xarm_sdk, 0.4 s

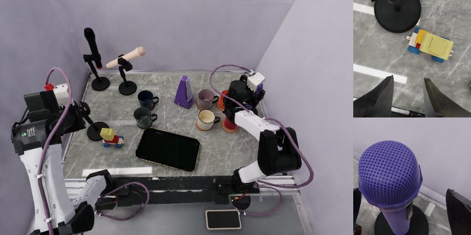R 392 -400 240, 50 -87 -2, -87 -50 7, 80. L 191 359 300, 67 17 -72, 25 -97 1, 30. Camera -124 7 858, 51 -3 -86, -2 -100 2
right.set_servo_cartesian([392.0, -399.5, 239.9, 104.2, -86.0, 15.6])
right.set_gripper_position(763)
left.set_servo_cartesian([190.6, 359.1, 300.1, 179.6, -43.9, 14.9])
left.set_gripper_position(282)

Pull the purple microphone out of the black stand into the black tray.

right.set_servo_cartesian([400.1, -397.7, 244.1, 104.0, -87.1, 17.5])
right.set_gripper_position(764)
left.set_gripper_position(287)
